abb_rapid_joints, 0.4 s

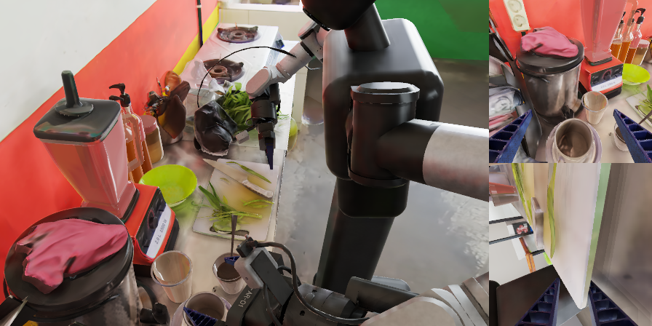R joints -29 -69 60 -78 38 -67 58, 202 -200 26, -16 84 -52, 2 -52 -85, 33. L joints 87 59 49 -124 11 -41 32, 246 409 303, 88 -39 -28, -41 -91 -1, 103. Camera 138 718 823, 12 -75 -64, -99 -16 -1
T_ROB_R: MoveAbsJ [-28.8,-68.8,60.1,-78.5,37.9,-67.0,58.3], vmax, fine, tool0;
T_ROB_R: g_MoveTo 32.9;
T_ROB_L: MoveAbsJ [86.7,59.3,49.3,-124.3,10.6,-41.2,31.9], vmax, fine, tool0;
T_ROB_L: g_MoveTo 103.4;

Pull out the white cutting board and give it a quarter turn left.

T_ROB_R: MoveAbsJ [-28.7,-68.7,59.5,-72.7,36.7,-72.1,54.7], vmax, fine, tool0;
T_ROB_R: g_MoveTo 31.7;
